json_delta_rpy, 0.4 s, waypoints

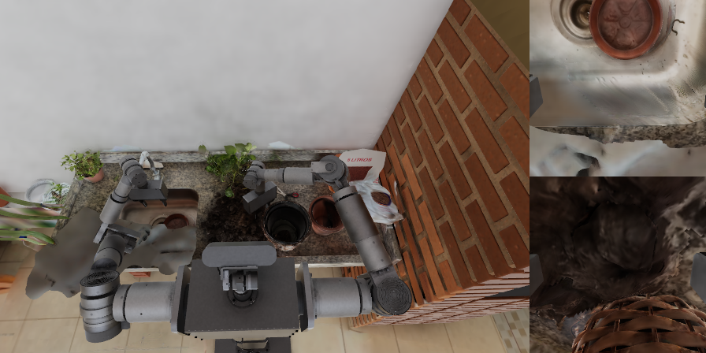R 431 -58 232, -17 -5 -98, 58 -81 -6, 71. L 447 410 302, -3 -2 -100, 0 -100 2, 80. Camera -145 -36 1433, 54 -3 -84, -3 -100 2

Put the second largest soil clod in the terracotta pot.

{"right": {"position": {"x": -4.3, "y": 1.0, "z": -27.4}, "rotation": {"roll": 0.1, "pitch": 0.4, "yaw": 0.1}, "grip": 0.87}}
